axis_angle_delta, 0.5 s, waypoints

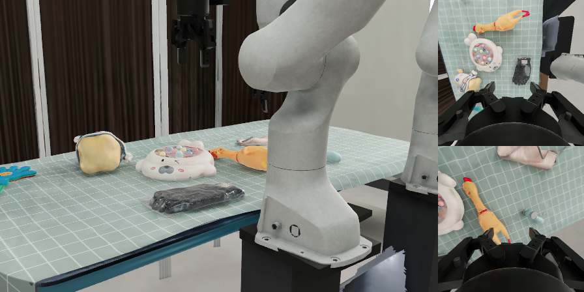R 374 -74 177, -1 -15 -99, -34 -93 15, 85. L 335 257 318, 1 -1 -100, -100 -1 -1, 85. Camera -596 895 401, 77 -59 -24, -61 -79 1

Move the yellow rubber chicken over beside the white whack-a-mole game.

right position: 1.3 5.4 -4.1; rotation: -0.10 0.07 0.99 20.0
